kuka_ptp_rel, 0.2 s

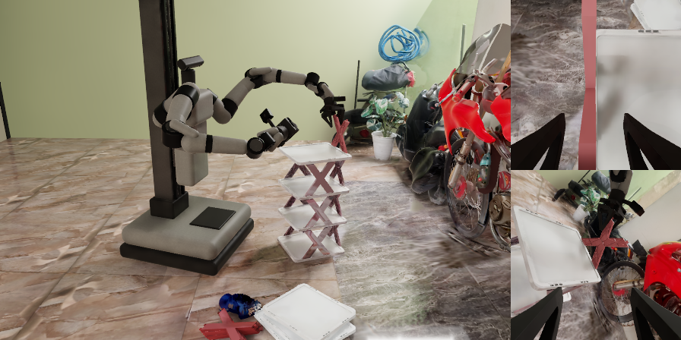R joints -38 61 -38 -105 30 -42 -45, 457 -64 666, 10 99 -11, 68 1 73, 55. L joints 40 138 57 -81 84 26 -61, 570 336 603, 38 -48 -79, -78 -63 1, 49. Camera 908 -1721 1124, -32 88 -34, 94 34 0

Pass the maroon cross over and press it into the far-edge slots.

R: GRIP(55.4)
L: PTP_REL {A1 -2.11, A2 -2.06, A3 -0.34, A4 -0.58, A5 -1.69, A6 0.97, A7 -1.87}
L: GRIP(50.2)
